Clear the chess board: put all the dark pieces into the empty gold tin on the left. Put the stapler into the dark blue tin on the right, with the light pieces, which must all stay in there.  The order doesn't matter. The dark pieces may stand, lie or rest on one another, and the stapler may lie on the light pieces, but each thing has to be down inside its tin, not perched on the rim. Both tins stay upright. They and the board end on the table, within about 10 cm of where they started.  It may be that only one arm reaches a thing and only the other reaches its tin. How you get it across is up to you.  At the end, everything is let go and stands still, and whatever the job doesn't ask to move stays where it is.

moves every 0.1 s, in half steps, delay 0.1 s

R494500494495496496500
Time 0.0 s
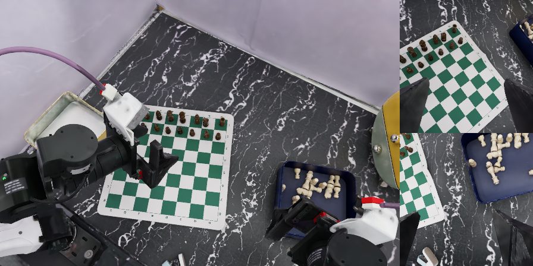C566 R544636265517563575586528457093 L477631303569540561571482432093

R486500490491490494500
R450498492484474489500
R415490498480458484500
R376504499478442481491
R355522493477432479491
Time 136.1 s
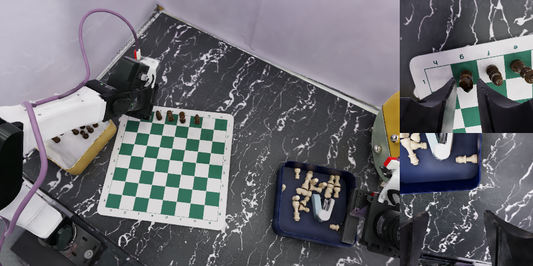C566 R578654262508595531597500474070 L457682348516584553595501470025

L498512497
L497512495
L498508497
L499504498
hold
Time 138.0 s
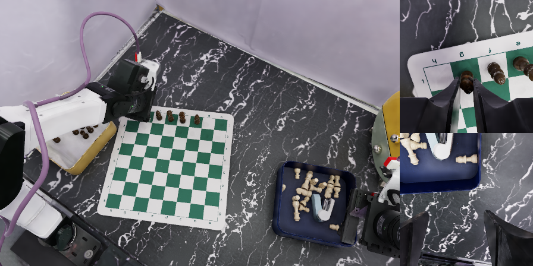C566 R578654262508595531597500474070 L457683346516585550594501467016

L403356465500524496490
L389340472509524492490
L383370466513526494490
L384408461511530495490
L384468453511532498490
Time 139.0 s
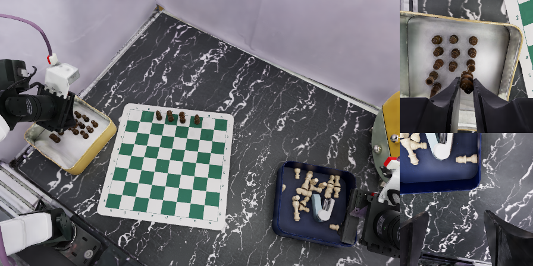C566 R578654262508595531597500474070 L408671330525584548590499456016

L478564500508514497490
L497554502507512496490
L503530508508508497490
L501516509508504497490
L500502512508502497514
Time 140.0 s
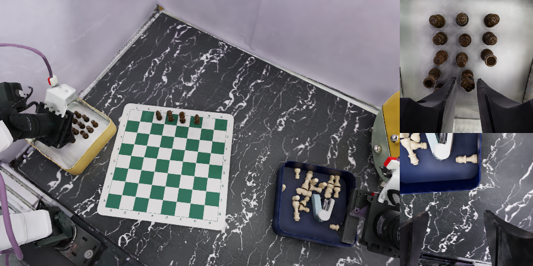C566 R578654262508595531597500474070 L404682329527584547587500451026

L503498501
L504498500
hold
hold
hold
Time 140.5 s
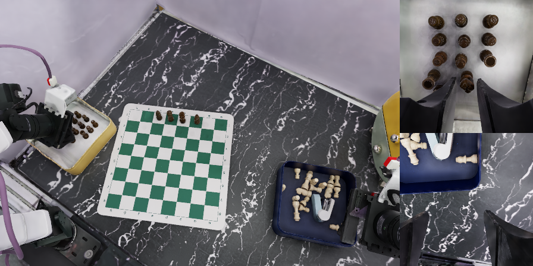C566 R578654262508595531597500474070 L405682329528583548587498451026

hold
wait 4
L502480489494500499500
L506464477488500496500
L504424483489494498500
L497386499494490499500
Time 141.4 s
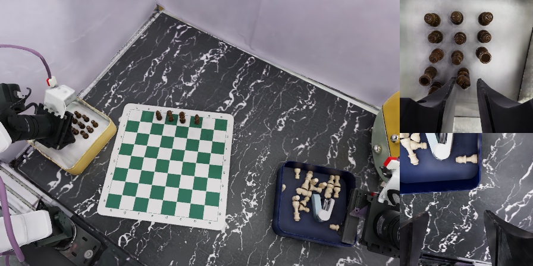C566 R578654262508595531597500474070 L406679327529584546587496451026

L502364537502484503500
L511364562504478507500
L555410578498476504500
L594454590491476501500
L628498584486474500500
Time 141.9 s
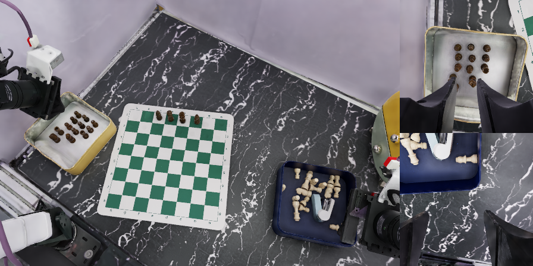C566 R578654262508595531597500474070 L410655340526579555589503454026

L641510582488472500500
L654496577500468500500
L663482576509468499500
L668500551512472500500
L669524526511476498500
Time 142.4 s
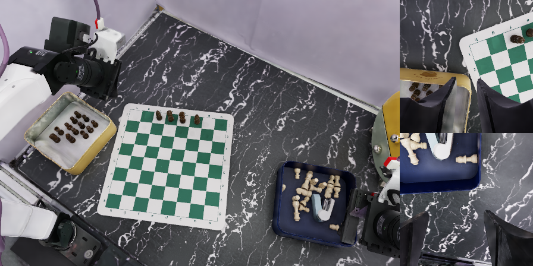C566 R578654262508595531597500474070 L443657350525583549590499456026

L631556501507480500500
L597574492506482501500
L544574498505482504500
L509576503503482508500
L498552511502486506500
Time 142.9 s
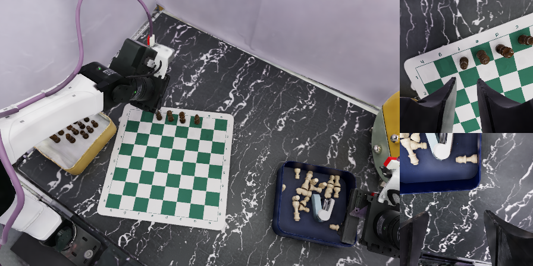C566 R578654262508595531597500474070 L467668345525584549590498456026

L500534514502488503500
L501518516504490502500
L501514513504492502500
L499514510503492505500
L495516508503492505500
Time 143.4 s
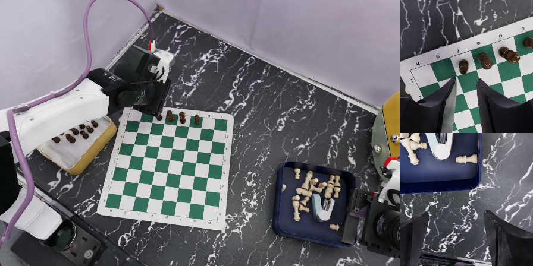C566 R578654262508595531597500474070 L467671346525584549591498458026

L495516508502492506500
L495514508502492506500
L495510508500494504500
L497506507502494503500
L499500506
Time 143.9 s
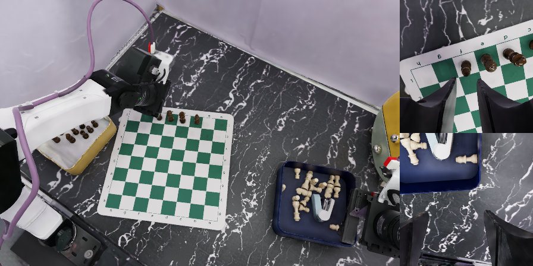C566 R578654262508595531597500474070 L466674346522584549592500460026

L500496504
hold
hold
L503498498
hold
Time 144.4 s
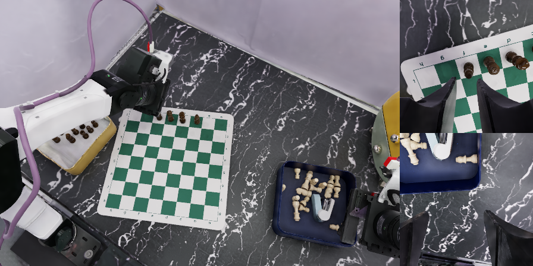C566 R578654262508595531597500474070 L466674347520584551593501462026

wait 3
L504506507503502498500
L508512512505502497500
L505530508
L501550502500502500500
L496558493
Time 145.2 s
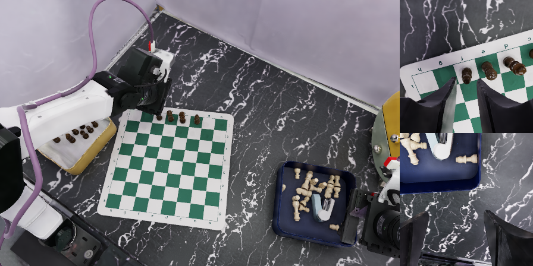C566 R578654262508595531597500474070 L467676348521582553593500462026

L496552493497502502500
L498534497
L500520500
L500512500
L499510498
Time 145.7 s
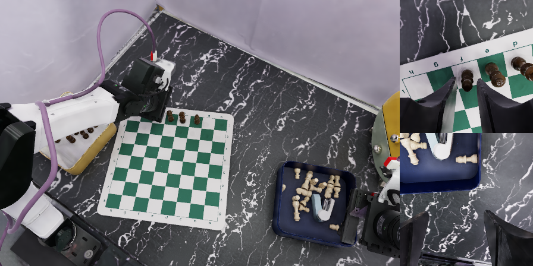C566 R578654262508595531597500474070 L466682347521583552593500462026

L498510497
L497510495
L497510495
L497510495
L498506497
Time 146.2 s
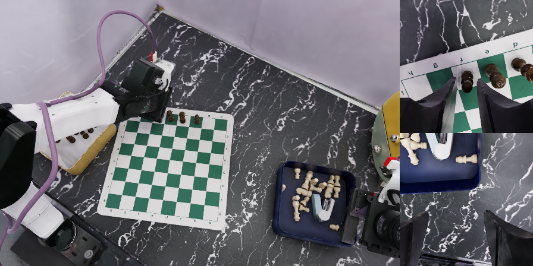C566 R578654262508595531597500474070 L466683347521583552593500462026

hold
hold
hold
hold
L500500500498500501475
L500500500498500501475
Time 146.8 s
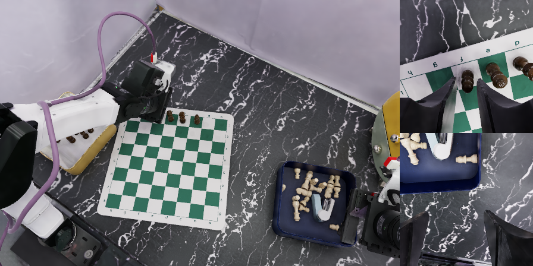C566 R578654262508595531597500474070 L466683347521583551592501462016

L500500500498500501485
L498500501498500501487
L500498500498500501488
L500498500498500501487
L490486488495506503490
L479474475489512505490
L444436465488518503490
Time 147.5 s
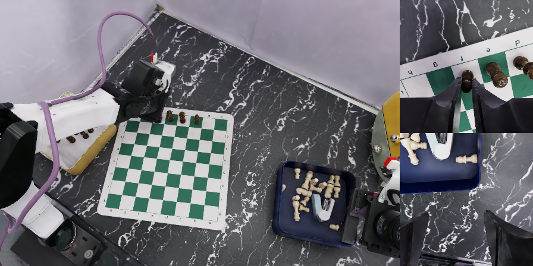C566 R578654262508595531597500474070 L466683346521584551592501460013

L411400455488520500490
L370362458497518495490
L354344461506518491490
L347378444507522493490
L349418429504526495490
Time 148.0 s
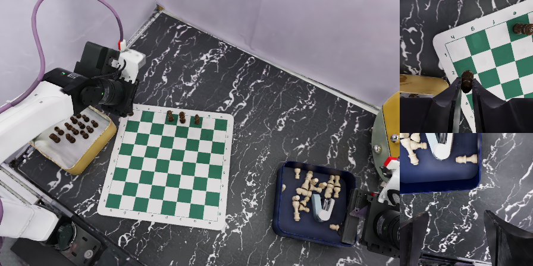C566 R578654262508595531597500474070 L445665342524585547589500455014

L354458418503528498490
L357488411504528500490
L361520421504520500490
L366536437509514499490
L401566454508510497490
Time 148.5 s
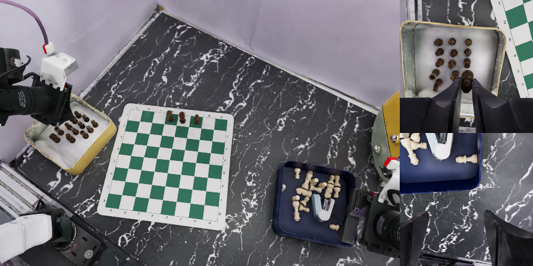C566 R578654262508595531597500474070 L412657332525582551588502453014

L434586469506510498490
L481592481505512497490
L501590494507512496490
L507574500506508494490
L506558501506506494490
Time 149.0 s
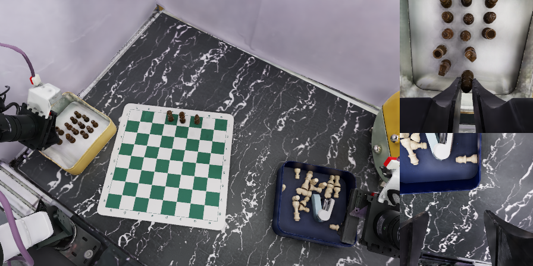C566 R578654262508595531597500474070 L401677323527585546588498452014

L503532505507502496490
L502518506508502497490
L503508505508500497514
L502504503505500497512
L504504500504500495511
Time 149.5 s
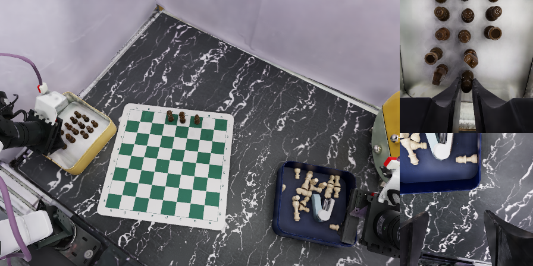C566 R578654262508595531597500474070 L400681323527584547587499451019

L506502498
L506502498
L506502498
L506502498
L506500498
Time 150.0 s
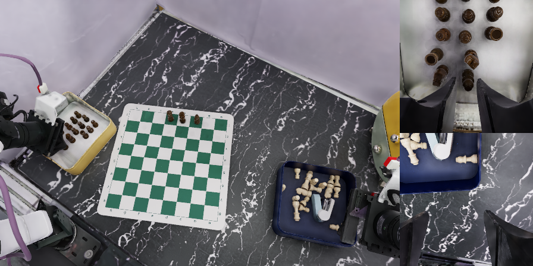C566 R578654262508595531597500474070 L400682323528584547587499451025

L504498500
hold
hold
hold
L504480488494500499500
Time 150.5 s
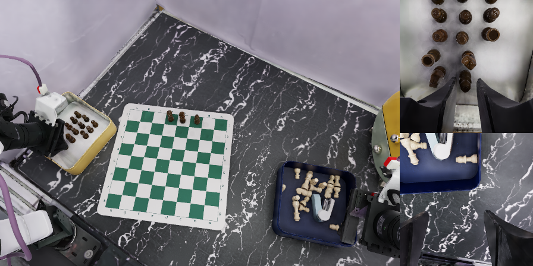C566 R578654262508595531597500474070 L401682323529583548587497451025

L510462475489500498500
L505420485492494498500
L497382502496490500500
L498360544503484505500
L504362569505480508500
L550408592499482506500
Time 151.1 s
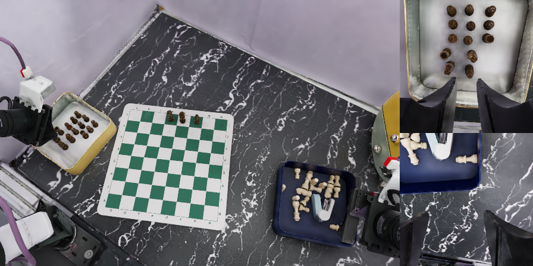C566 R578654262508595531597500474070 L400664327527581552589500454025

L583454606492484503500
L618494605487482501500
L631502606491480504500
L642490599500476504500
L651480590506474506500
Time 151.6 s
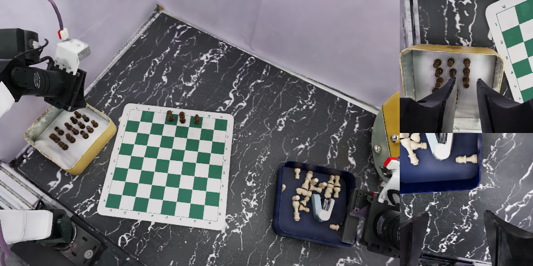C566 R578654262508595531597500474070 L423658344528584546587498451025

L661478572509474503500
L670478557513474501500
L673494529514478500500
L674508507513482499500
L639534491512486500500
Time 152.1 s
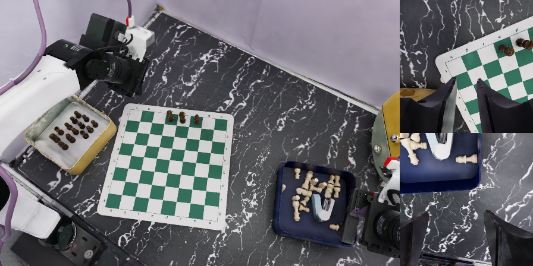C566 R578654262508595531597500474070 L459659350528584546587498451025

L604552488510488501500
L551554498509484503500
L512562504506484506500
L498548511504486507500
L499530513505490504500
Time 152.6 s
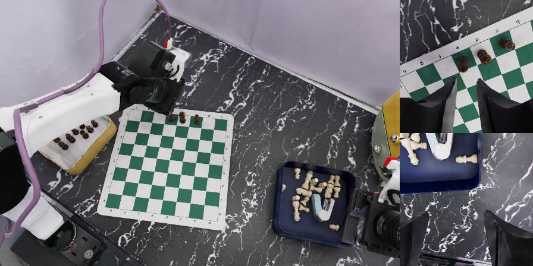C566 R578654262508595531597500474070 L475670344528585545587498451025

L501512516507490503500
L501504516508490502500
L500506514508492505500
L499506513506492506500
L498506511506492506500
